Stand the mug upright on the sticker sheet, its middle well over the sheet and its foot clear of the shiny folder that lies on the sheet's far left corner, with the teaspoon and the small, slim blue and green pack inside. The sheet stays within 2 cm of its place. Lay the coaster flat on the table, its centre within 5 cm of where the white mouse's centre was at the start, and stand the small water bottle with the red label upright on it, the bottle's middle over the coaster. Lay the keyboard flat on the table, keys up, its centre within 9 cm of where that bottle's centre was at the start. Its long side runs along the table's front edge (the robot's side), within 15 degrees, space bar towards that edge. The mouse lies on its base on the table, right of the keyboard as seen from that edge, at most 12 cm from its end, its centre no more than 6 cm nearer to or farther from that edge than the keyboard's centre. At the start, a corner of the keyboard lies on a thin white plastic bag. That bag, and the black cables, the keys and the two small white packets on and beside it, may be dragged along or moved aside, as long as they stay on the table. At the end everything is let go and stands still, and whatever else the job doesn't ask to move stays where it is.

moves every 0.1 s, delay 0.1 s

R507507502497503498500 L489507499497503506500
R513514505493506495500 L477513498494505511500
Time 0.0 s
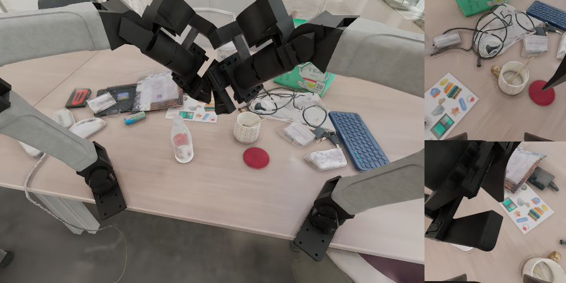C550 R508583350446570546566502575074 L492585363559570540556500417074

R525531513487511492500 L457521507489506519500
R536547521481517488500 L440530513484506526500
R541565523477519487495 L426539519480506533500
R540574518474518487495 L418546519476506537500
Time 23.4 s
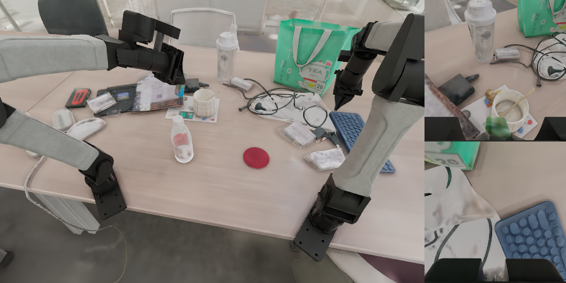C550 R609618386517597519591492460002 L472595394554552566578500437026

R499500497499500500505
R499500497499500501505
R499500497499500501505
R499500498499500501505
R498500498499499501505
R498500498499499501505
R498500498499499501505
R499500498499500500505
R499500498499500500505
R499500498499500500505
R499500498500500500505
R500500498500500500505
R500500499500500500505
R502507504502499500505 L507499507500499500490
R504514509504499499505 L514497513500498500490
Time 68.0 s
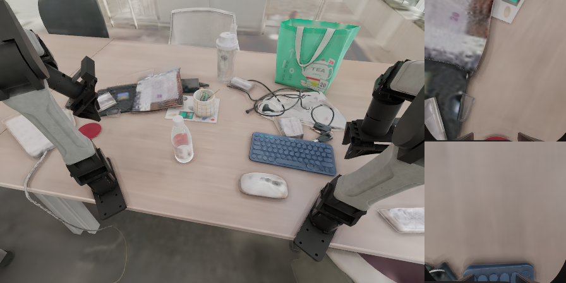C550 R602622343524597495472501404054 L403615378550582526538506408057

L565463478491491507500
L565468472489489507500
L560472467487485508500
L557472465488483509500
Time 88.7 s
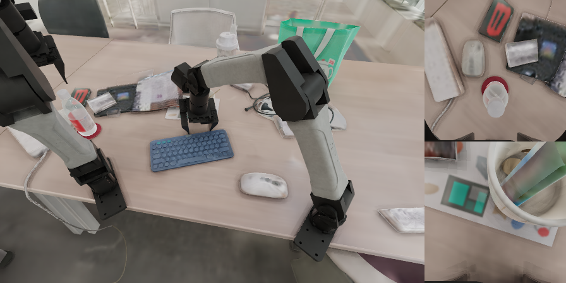C550 R487634371491595530599505516072 L388582368479594529583501556055

R537518438476506485500
R536518440477505485500
R539517429477510486500
R540516428477510486500
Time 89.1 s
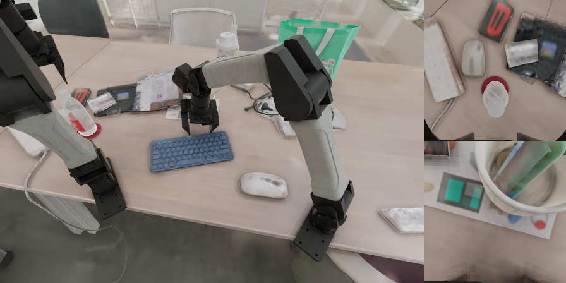C550 R487634370491595530599505513072 L388582368479594529583501556055

R539516429476508485500
R535514437477506486500
R538515431478510487500
R538515431478510487500
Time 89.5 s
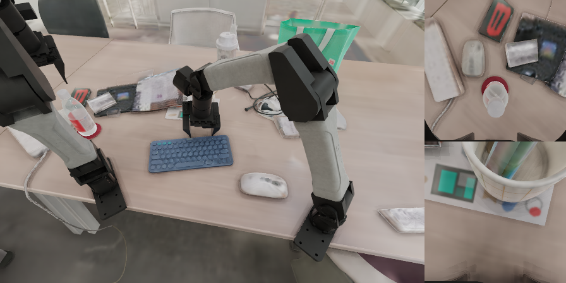C550 R489634367492595529599506508072 L388582368479594529583501556055

R537517433477508486500
R536516435476506485500
R537515438478506486500
R537514428478510487500
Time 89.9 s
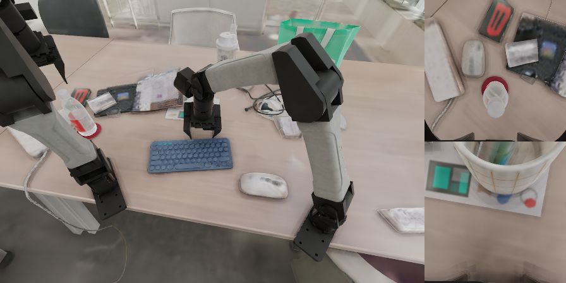C550 R489634365493595529600506504072 L388582368479594529583501556055

R537514429478509487500
R536515432478507486500
R536517428478511487500
R536515432478510487500
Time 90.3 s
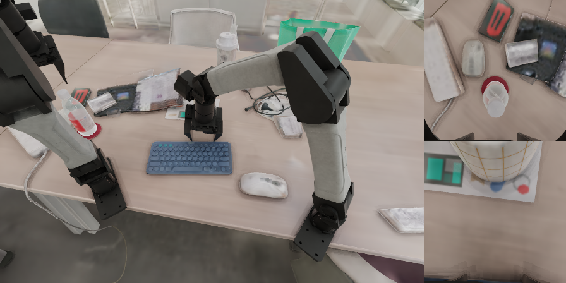C550 R490633361494595529600507499072 L388582368479594529583501556055

R535515433478508487500
R534517429478510487500
R536517428477509487500
R536516431478508487500
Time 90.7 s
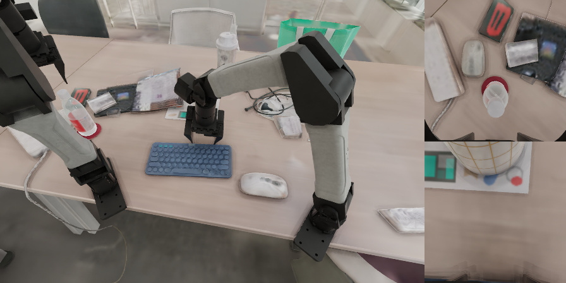C550 R491634358495595530599508493072 L388582368479594529583501556055

R533517437477505487500
R534518431477509488500
R535519433478509488500
R534518434478508488500
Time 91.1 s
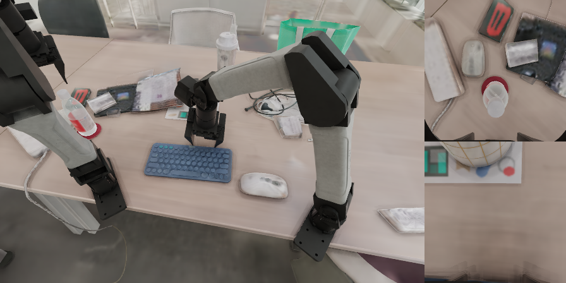C550 R492634355496595530599508487072 L388582368479594529583501556055

R529510452482506489500
R529503462486508490500
R529500467488508491500
R526482472488506492500
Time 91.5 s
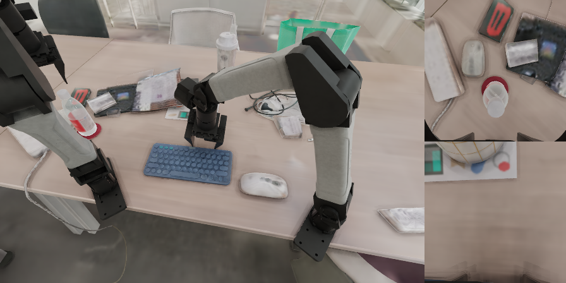C550 R492634355497596529598508485072 L388582368479594529583501556055

R525463476488505492500
R524444480489504492500
R519430489492504494500
R516433494495504497500
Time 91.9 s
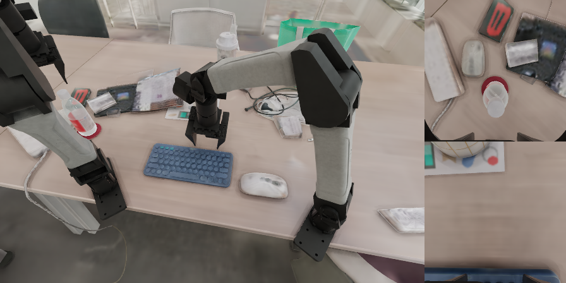C550 R494626352502597522599501483072 L388582368479594529583501556055

R517442493496503497500
R522465490496503496500
R523479489496503495500
R521489490496503496500
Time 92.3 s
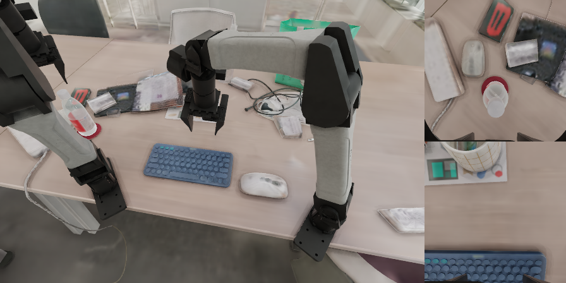C550 R493612352502598521599502483072 L388582368479594529583501556055

R517489493498503497500
R500500500500500500500
R500500500
hold
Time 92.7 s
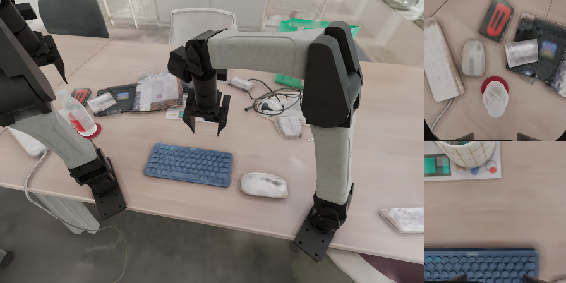C550 R494612351504598520599499483072 L388582368479594529583501556055

R502500501
R502499501
R503499501
R503499501
R503500501
R503500501
R502500500
R502500499
R502500499
R502500499
R502500499
R502500499
R502500499
hold
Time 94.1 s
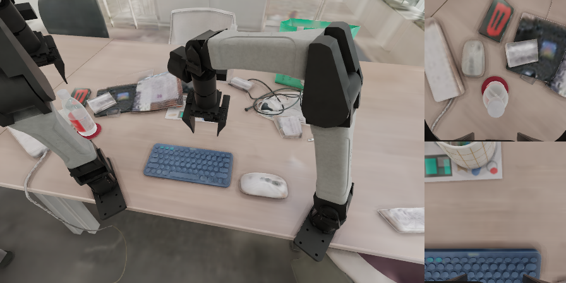C550 R494613351504598520599499483072 L388582368479594529583501556055

hold
R500498500
R500498500
R500498500
R500498500
R500498500
R500498500
R500498500
R500498500
R500498500
R500498500
R500498500
hold
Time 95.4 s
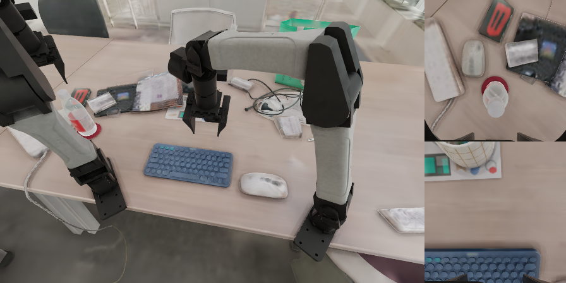C550 R494613351504598520599499483072 L388582368479594529583501556055

hold
hold
hold
hold
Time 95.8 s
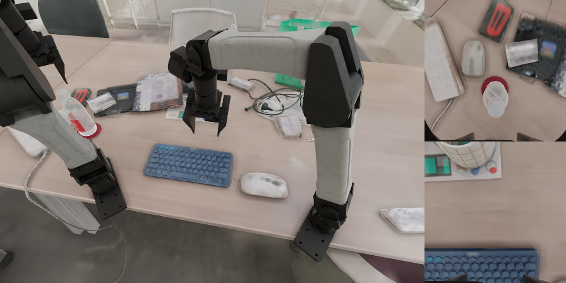C550 R494612351504598520599500483072 L388582368479594529583501556055

hold
hold
hold
hold
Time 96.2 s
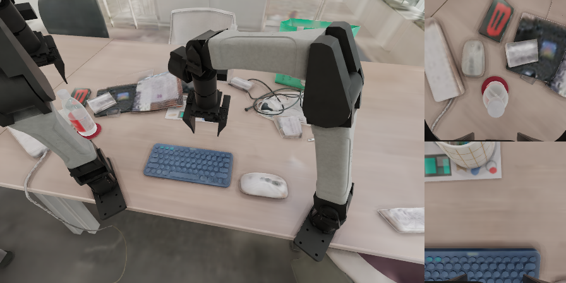C550 R494612351504598520599500483072 L388582368479594529583501556055

hold
hold
hold
hold
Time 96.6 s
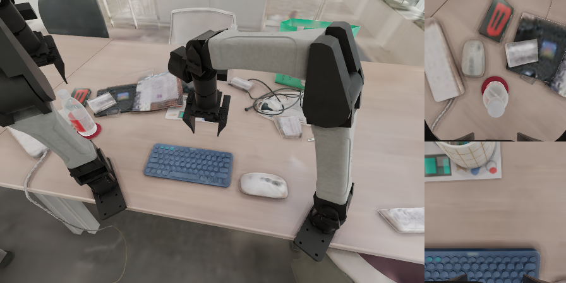C550 R494612351504598520599500483072 L388582368479594529583501556055

done
